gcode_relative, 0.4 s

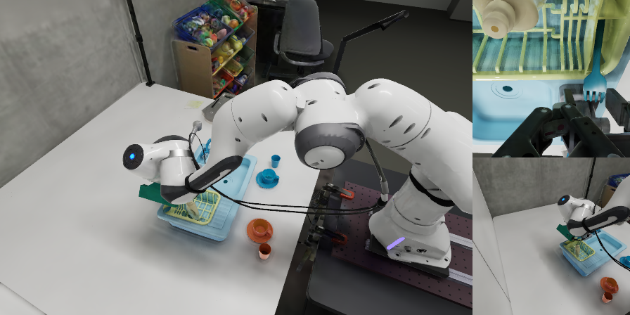R 718 67 132, 1 -51 -86, 100 7 -3, 40. Camera 295 543 907, 27 -62 -74, -92 -40 0

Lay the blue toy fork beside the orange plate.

G91 G1 X0.0 Y-3.4 Z-5.6 A0.2 B-0.2 C0.1 S40.3
